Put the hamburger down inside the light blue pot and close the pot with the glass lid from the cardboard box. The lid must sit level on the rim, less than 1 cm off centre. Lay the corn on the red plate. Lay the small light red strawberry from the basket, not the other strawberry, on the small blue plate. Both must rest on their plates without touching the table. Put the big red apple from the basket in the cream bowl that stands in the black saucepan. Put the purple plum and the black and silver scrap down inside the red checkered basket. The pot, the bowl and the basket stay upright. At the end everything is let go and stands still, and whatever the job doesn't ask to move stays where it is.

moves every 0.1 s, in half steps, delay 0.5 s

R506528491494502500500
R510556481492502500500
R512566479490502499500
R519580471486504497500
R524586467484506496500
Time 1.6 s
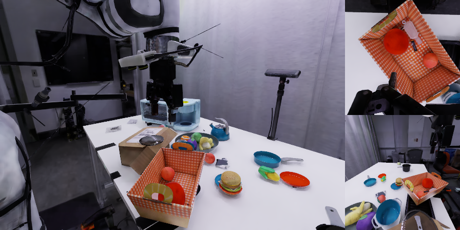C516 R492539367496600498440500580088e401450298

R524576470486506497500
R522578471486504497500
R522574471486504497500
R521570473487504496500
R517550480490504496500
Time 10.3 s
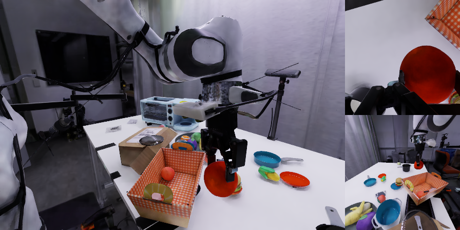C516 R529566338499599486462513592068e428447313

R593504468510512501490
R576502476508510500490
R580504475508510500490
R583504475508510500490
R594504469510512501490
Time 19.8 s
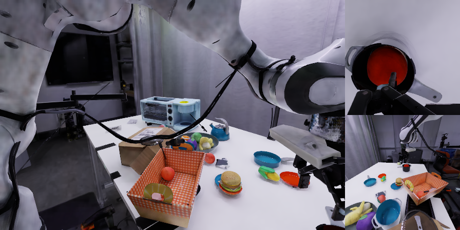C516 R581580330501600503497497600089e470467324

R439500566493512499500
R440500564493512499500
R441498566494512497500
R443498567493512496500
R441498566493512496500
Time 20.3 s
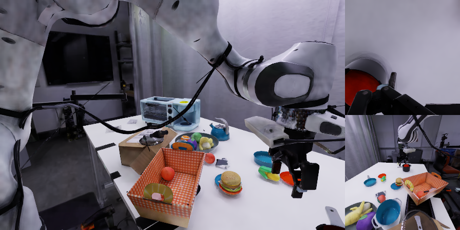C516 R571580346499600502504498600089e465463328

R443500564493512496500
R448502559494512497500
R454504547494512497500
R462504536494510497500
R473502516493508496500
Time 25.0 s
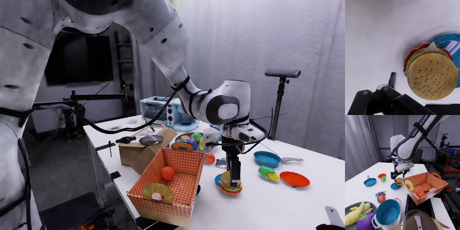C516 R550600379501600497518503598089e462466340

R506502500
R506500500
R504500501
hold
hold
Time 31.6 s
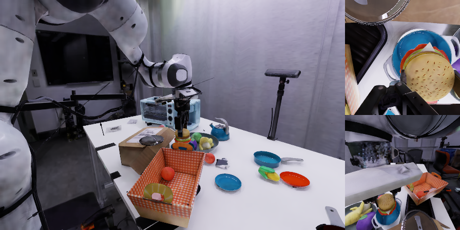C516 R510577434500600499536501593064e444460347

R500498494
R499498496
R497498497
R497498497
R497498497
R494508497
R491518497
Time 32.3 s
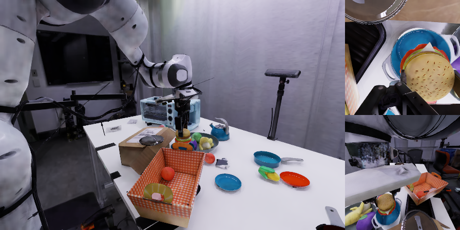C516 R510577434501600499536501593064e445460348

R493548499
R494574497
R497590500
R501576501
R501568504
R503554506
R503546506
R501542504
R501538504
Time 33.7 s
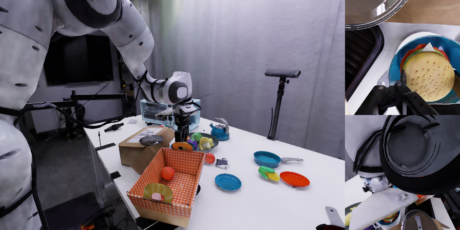C516 R509594433500600497536503593064e449466354

R500520503
R500514503
R500510503
R501506504
R500506503
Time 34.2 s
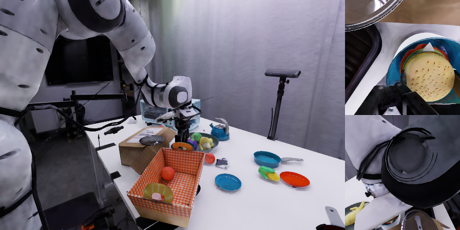C516 R509598433500600497536503593064e450467355

R499504501
R497504500
hold
hold
hold
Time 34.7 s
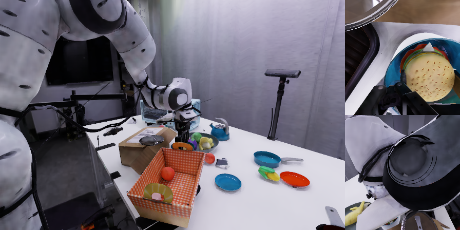C516 R510600434500600498536502593064e450468356

hold
hold
R499498501501500501514
R499498501501500501509
R499498501501500501509
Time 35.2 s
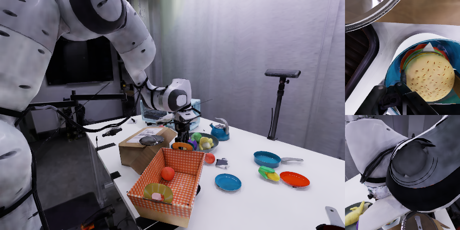C516 R510601433501600499536501593064e450468356

hold
hold
hold
hold
hold
hold
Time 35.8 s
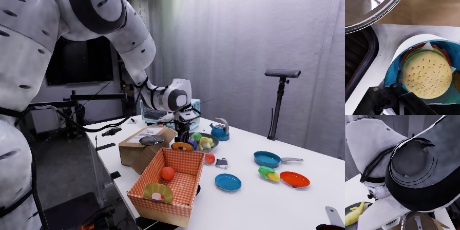C516 R509601434500600499536501593072e450468356

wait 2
R503454500500496500500
R504410504501492501500
R509396508503478503500
R509396511504466507500
R511422514506456508500
R513452515506452508500
R516476518506450508500
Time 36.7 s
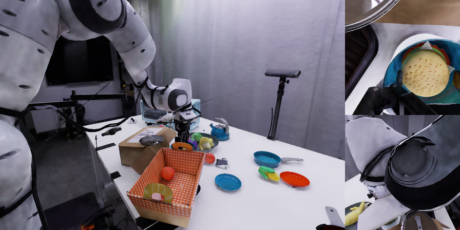C516 R510599434500600500535500594072e450467355

R516490521506450508500
R517496525506450508500
R519500529507450507500
R520502531507448507500
R522504532507448507500
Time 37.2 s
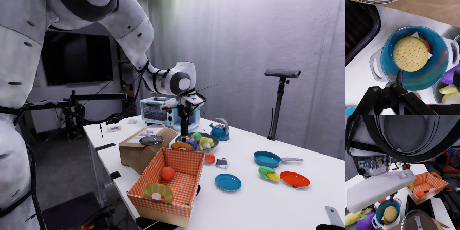C516 R513583437498600506512495599072e448463350

R522506532509448506500
R523508534509450506500
R523510534511450506500
R522510535511450506500
R522512535513450504500
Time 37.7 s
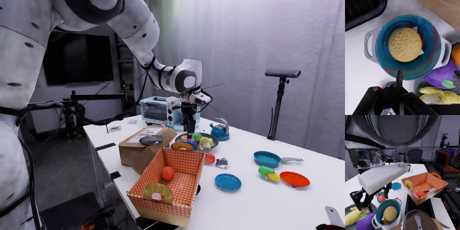C516 R516580440494599511480488597072e452464349

R522514535513450504500
R520516534511452503500
R519516532511456503500
R515516528509464503500
R513516527507468504500
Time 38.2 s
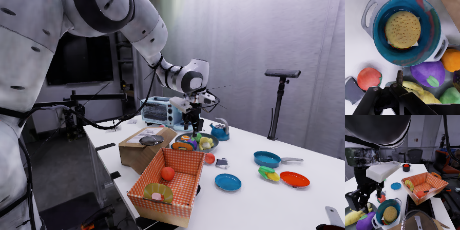C516 R519580445489598516450481584072e457468350

R510516524507472504500
R510516524507472504500
R510518524506474503500
R507514518503482503500
R506512514501490504500
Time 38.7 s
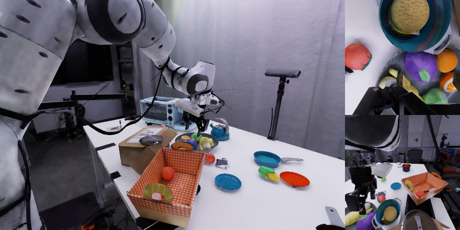C516 R523582449485597520429475565072e462472351

R503510508500496503500
R502506507
R500506506
R500506506
R501506504
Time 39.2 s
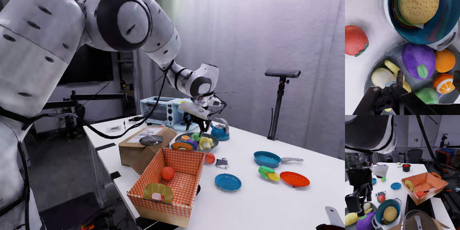C516 R524583452482596523419473553072e465475352

R503506503
R504504501
hold
hold
hold
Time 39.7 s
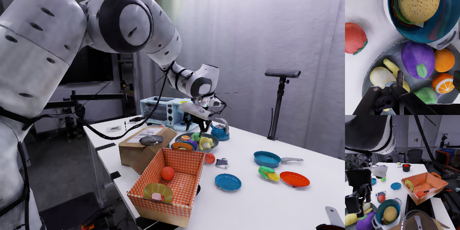C516 R524584453482596523419472552072e466476352

hold
hold
hold
hold
hold
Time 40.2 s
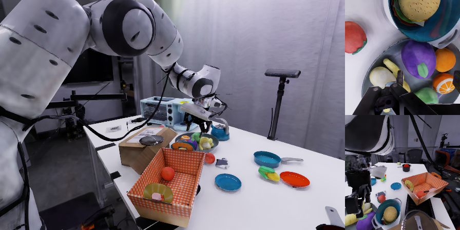C516 R524585453480595523419471552072e467478353

hold
R490528502490498499508
R483550503484498499508
R479566510483498497505
R485556516486500497500
R493552516491502497500
R502544513494502497500
R504538510496502496500
R507536510497502494500
R506532511497504494500
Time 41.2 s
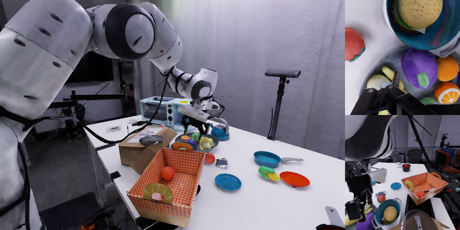C516 R521590453480597517418474551081e467480354

R507528513500504494500
R509528514500504494500
R509528514500502494500
R509528514500502494500
R510522513501502493500
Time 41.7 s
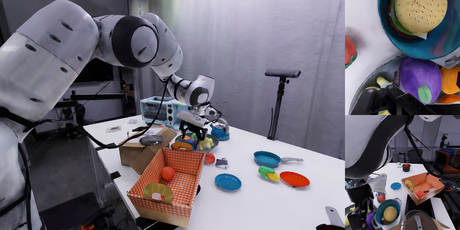C516 R519597454479597513418475552081e468484357

R510518513501504493500
R511512511501504493500
R510510510500502492500
R510508510500502492500
R510508510500502494500
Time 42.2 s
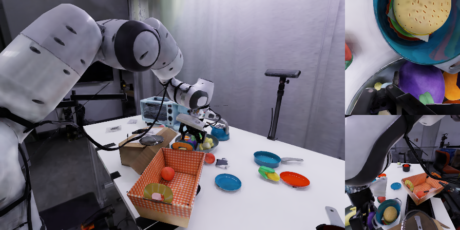C516 R518601454478597513418475552081e469485358

R507506507
R506506506
R506504503
R503502503
hold
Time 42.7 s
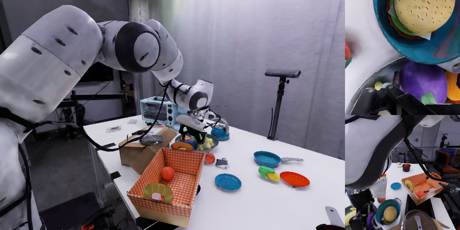C516 R519602455480597513418476552081e469486359

hold
hold
hold
hold
R497498500500500500460
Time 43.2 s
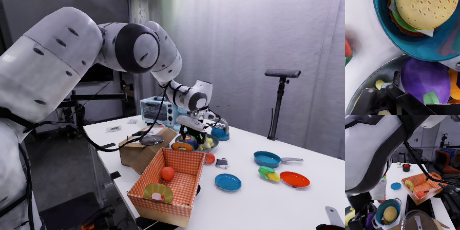C516 R520603455481597513418477553081e468487360

R497498500500500500460
R497498500500500500460
R499498499500500500460
R497500497500500500460
R497500497500500500460
R497500497500500500460
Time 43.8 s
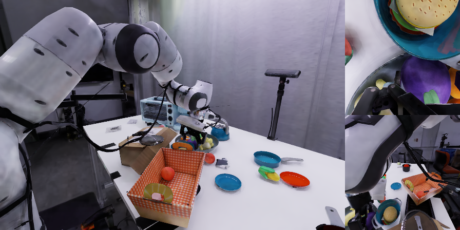C516 R520603456482597513418477553072e468487360

hold
hold
hold
hold
R500462528
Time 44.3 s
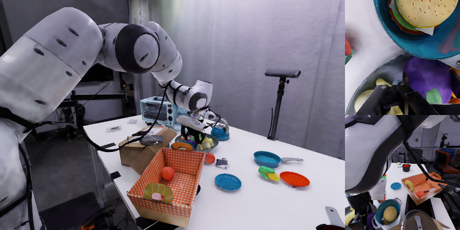C516 R520603456482597513418477553058e468487360

R504424557
R504402562
R504394554
R503406520497500500490
R501418487
R494418441493500499490
R486414405491500497490
R476406370490500496490
R467400348490500496490
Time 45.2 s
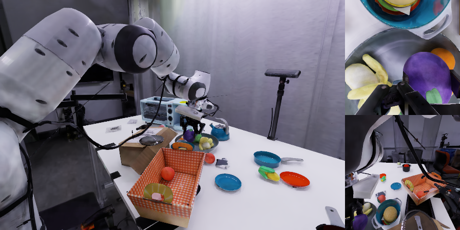C516 R519590464482597515418477553058e466486361

R469424375493498496490
R463422372493496496490
R459422368494496497490
R457430369494496497490
R459436370496496499490
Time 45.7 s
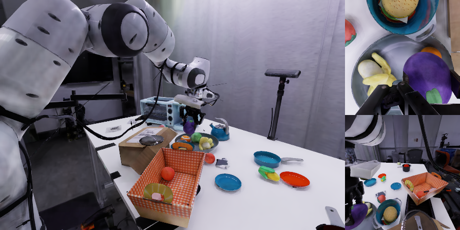C516 R519576457485598513418480554058e462476356

R460446380496496499490
R460462386
R460476386497494500490
R462484385497494500490
R468490410
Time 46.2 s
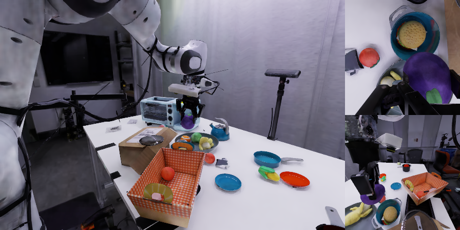C516 R515562438489599509418486555058e451461343

R469490411500496497490
R469492411
R470494404501496496490
R476494418
R476494415
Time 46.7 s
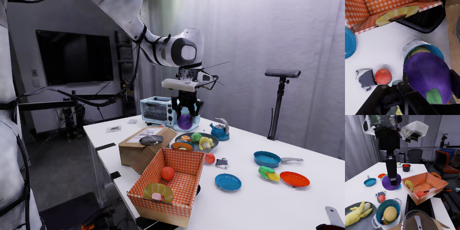C516 R511557419490599506418489555058e440453332

R475494411501496496490
R473496404501496496490
R478496420503496494490
R479504418503496494490
R476512415501496493490
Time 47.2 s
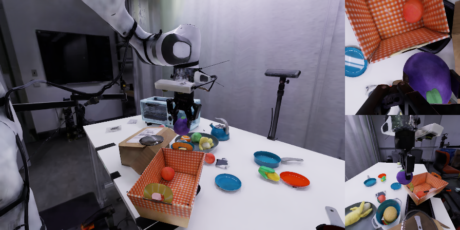C516 R507557404491600504417491556058e431449324

R478518411500496494490
R479532410500496494490
R480542411498494493490
R482550410498494493490
R488538432498494493490
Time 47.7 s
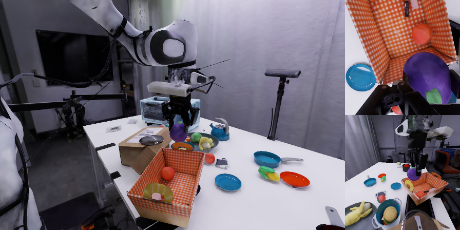C516 R503557390493600503417492556058e422447317

R491540432497494492490
R492544431496494490490
R492552422496494490490
R493544432497494492490
R495548434497494492490
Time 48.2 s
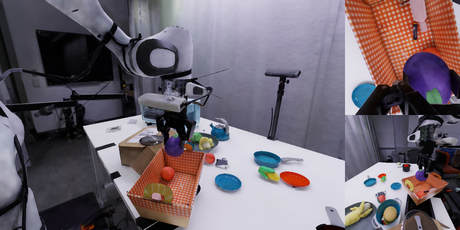C516 R499565376494600503418493556058e415447312

R495550436497494492490
R496554438496492493490
R496542449496492493490
R501540462497494494490
R507538473497494494490
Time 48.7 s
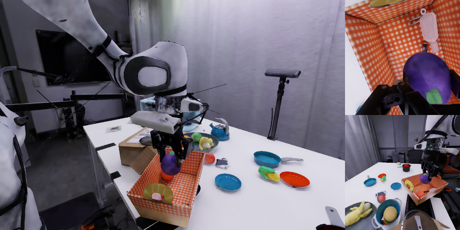C516 R496575365496600502418496557058e413447310

R510538479497494497490
R511536480497494497490
R512532481496494499490
R514528483496492499490
R514526483497492497490
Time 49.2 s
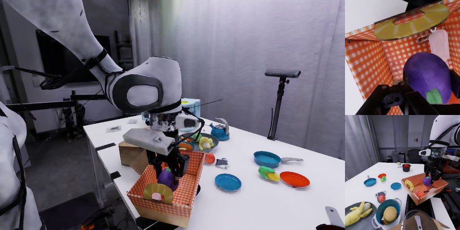C516 R493584358499600501418498557057e413447310

R513524484497494497490
R513524484497494497490
R511520486499494499490
R513514487499494499490
R513508487499494499490
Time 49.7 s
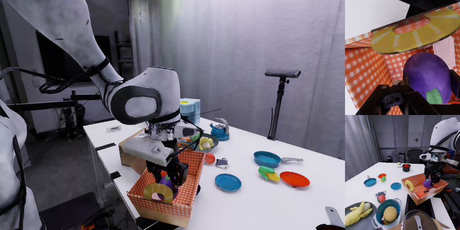C516 R493589356499600501418499557057e417447312

R511504489499494499490
R511502489499494499490
R513502490499494499490
R511502491499494499490
R508502494
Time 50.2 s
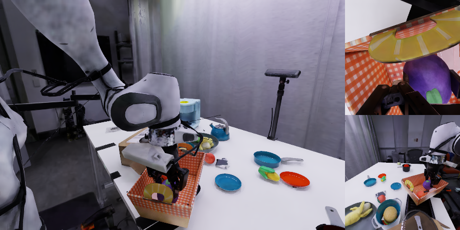C516 R493592356500600501418499557057e420447314

R504502499
hold
hold
hold
R503498503
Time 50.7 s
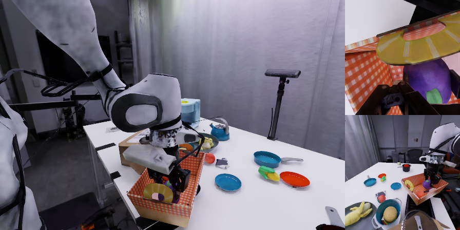C516 R494593354500600501416500555057e420447314

hold
hold
hold
hold
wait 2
R497500500499500501521
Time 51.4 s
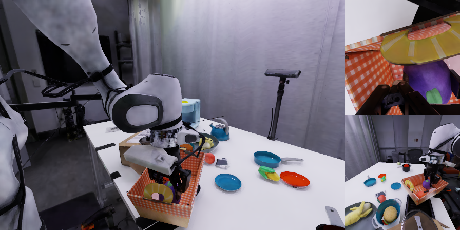C516 R495593354501600501416500554057e421447314

R497500500499500501521
R497498500499500501521
R499498499499502501514
hold
hold
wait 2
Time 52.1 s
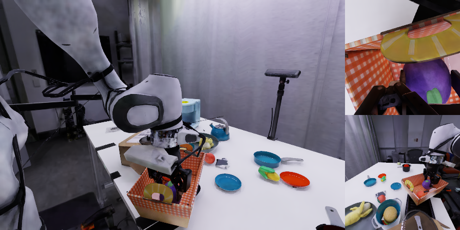C516 R495593354500600500416500554070e421447314

hold
hold
hold
hold
R499470510503514500500
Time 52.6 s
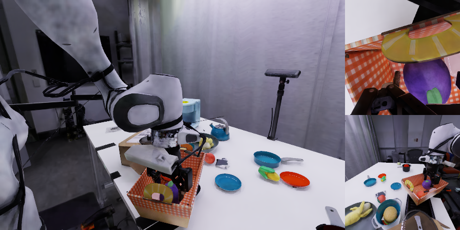C516 R495593354500600500416500554079e421447314

R497440517506530500500
R498430525510542501500
R496430530513548501500
R491444533514550503500
R489458534514550505500
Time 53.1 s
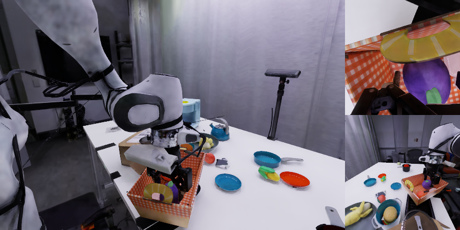C516 R495593354500600500417500555079e420447314

R489470534514552505500
R491476535514552508500
R491480535514552508500
R492480537514552508500
R491482538514552508500
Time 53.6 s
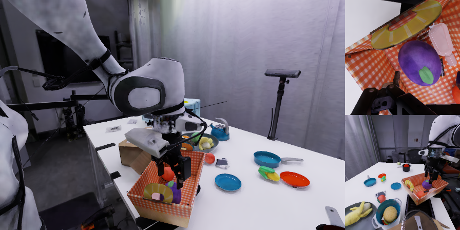C516 R496583358499600503433497575079e414447311

R491482538513552510500
R491484538514552511500
R492486540513552513500
R493490538513552513500
R495492540513552513500
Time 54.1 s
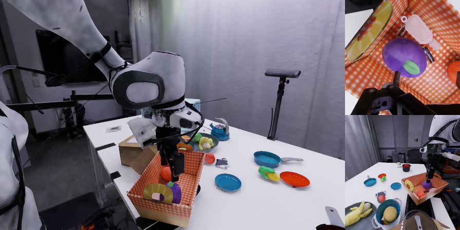C516 R495580363498600510461490592079e412447311

R493496541513552515500
R495500542513552515500
R498506542513550515500
R498510540511546514500
R500512537509538511500
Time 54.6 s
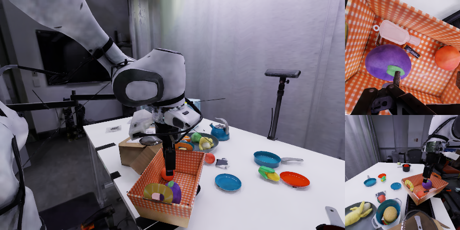C516 R495577369496599516493484598079e411447311

R502512533507532510500
R503514531507528507500
R505514530509528506500
R505516530509526506500
R505514527507522504500
